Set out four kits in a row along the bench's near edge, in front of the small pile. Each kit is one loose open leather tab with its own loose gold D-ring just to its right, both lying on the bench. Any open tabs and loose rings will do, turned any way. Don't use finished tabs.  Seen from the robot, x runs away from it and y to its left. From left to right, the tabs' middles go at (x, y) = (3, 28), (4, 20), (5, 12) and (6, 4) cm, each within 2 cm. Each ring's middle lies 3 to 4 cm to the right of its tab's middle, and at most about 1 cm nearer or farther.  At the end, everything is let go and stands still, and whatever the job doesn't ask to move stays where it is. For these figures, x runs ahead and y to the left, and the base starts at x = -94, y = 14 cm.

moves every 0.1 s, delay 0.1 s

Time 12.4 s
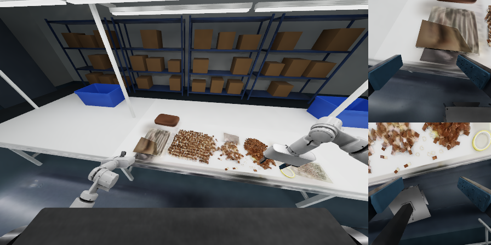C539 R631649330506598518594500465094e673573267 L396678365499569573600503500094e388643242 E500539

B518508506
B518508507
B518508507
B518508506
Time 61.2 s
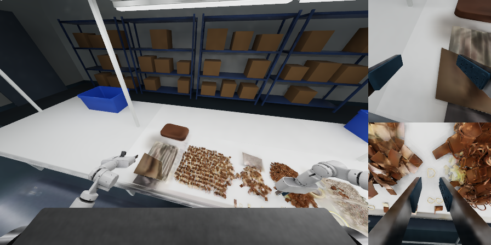C539 R658697309500600501600500492029e676570261 L395676364498569573600503501094e388641240 E500539

R501500502
hold
hold
hold
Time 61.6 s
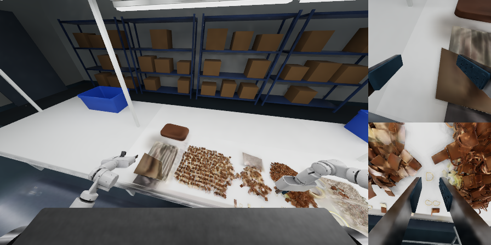C539 R659697310500600500600500495029e676571262 L395676364498569573600503501094e388641240 E500539

hold
R500508500500500500494
R499515499500500500494
R499518499
R499518499
R499510499
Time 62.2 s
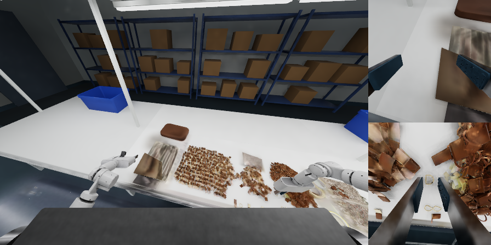C539 R659703310500600501600500495025e675574264 L395676364498569573600503501094e388641240 E500539

R499503500
hold
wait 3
R500504500500500500495
R500507501500500500495
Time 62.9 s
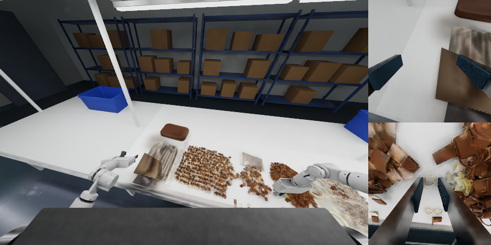C539 R659705310500600500600500495024e674575264 L395676364498569573600503501094e388641240 E500539

R499505501500500500490
R499503501500500500490
R500501501500500500492
R500501500500500500492
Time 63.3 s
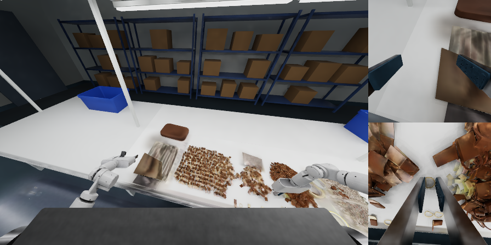C539 R658706310500600500600500495016e674576265 L395676364498569573600503501094e388641240 E500539

R500493500500500500495
R500485500500501500495
R497481485500505500505
R493481469500508500500
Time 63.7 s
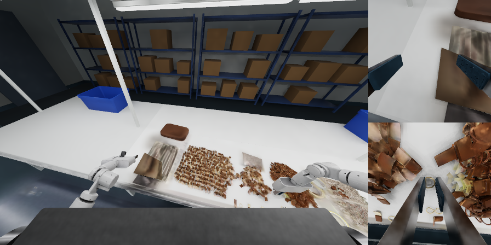C539 R657702310500600501600500493016e675574263 L395676364498569573600503501094e388641240 E500539

R491489454500510500500
R490497445500511500500
R490504446500511500500
R490509451500510500500
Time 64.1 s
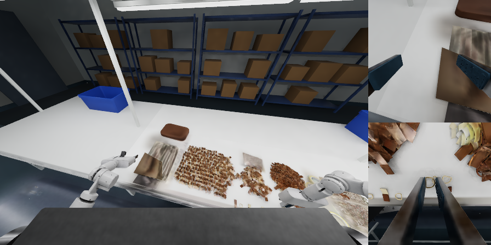C539 R653699290500600501597501477016e679567254 L395676364498569573600503501094e388641240 E500539

R494514472500507500500
R498518490500504500500
R499513498
R499508499
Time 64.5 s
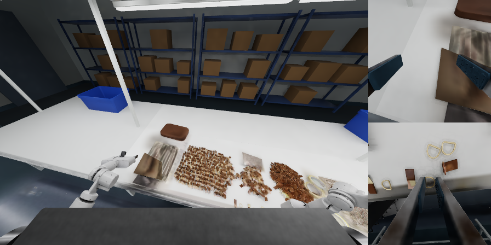C539 R651704280500600501594501467016e679567252 L395676364498569573600503501094e388641240 E500539

R500504500
hold
hold
hold
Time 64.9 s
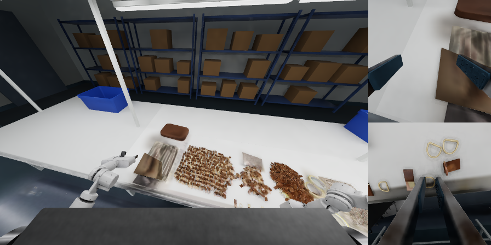C539 R651706280500600501594501467016e679568253 L395676364498569573600503501094e388641240 E500539

R500500500500500500515
R500499500500500500515
R500491500500500500508
R500483500
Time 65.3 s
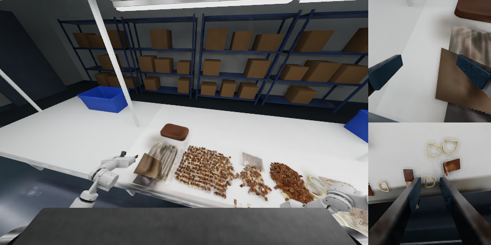C539 R651705280500600501594501467031e679567252 L395676364498569573600503501094e388641240 E500539

R492468503
R483456505
R469454510
R459457512
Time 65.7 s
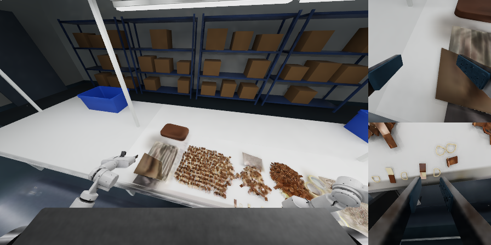C539 R643688280500600499594500466031e680561250 L396676364498569573600503501094e388641240 E500539

R458461513
R460465513
R472474512
R484480512e478454556
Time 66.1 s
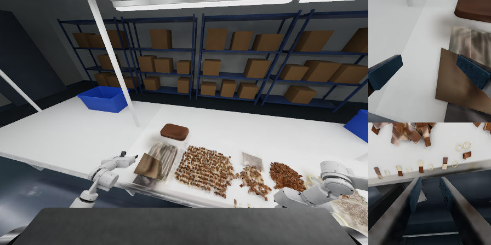C539 R627675284499600499594501466031e677554261 L395676364498569573600503501094e388641240 E500539

R493490507
R498496504
hold
hold
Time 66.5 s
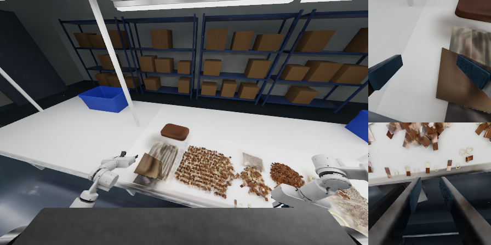C539 R625672286500600500595501467031e673545271 L395676364498569573600503501094e388641240 E500539

Re502504497
Re502504497
hold
hold
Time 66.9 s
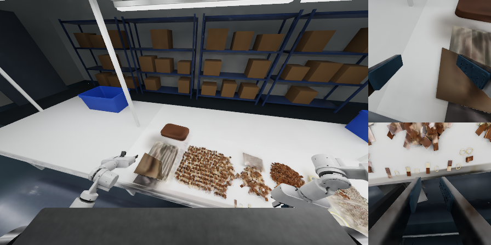C539 R625672286499600500595501468031e673545272 L395676364498569573600503501094e388641240 E500539

Re502504497
Re502504497
hold
hold
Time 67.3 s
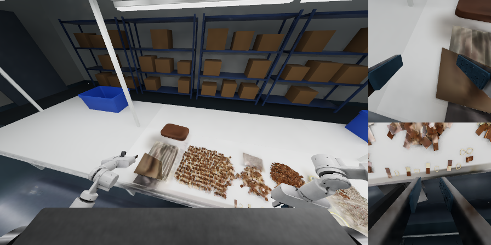C539 R625672286499600500595501467031e673545272 L395676364498569573600503501094e388641240 E500539

Re502504497
Re502504497
hold
hold
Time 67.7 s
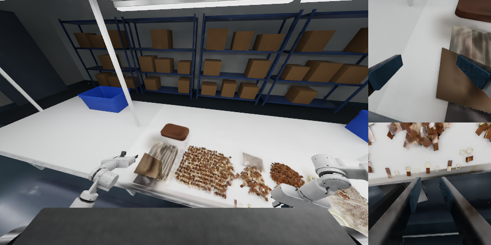C539 R625672286499600500595501467031e673545272 L395676364498569573600503501094e388641240 E500539

done
